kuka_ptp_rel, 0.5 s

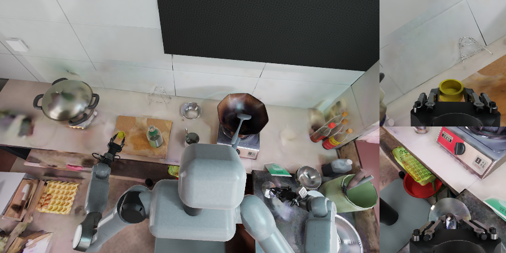R joints 36 -55 -83 115 24 -9 -67, 158 -457 155, 39 38 -84, 70 -72 0, 16. L joints 92 -47 -50 -92 -12 -11 15, 467 489 132, 96 -13 -26, -24 -85 -47, 47. Camera -96 8 1368, 47 2 -88, 5 -100 0

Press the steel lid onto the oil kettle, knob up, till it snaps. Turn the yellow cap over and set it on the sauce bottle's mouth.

R: PTP_REL {A1 -0.51, A2 0.71, A3 1.32, A4 1.90, A5 2.60, A6 -1.80, A7 0.75}
R: GRIP(0.0)
L: PTP_REL {A1 0.88, A2 0.85, A3 -0.33, A4 -0.52, A5 3.49, A6 -2.86, A7 -1.05}
L: GRIP(2.6)
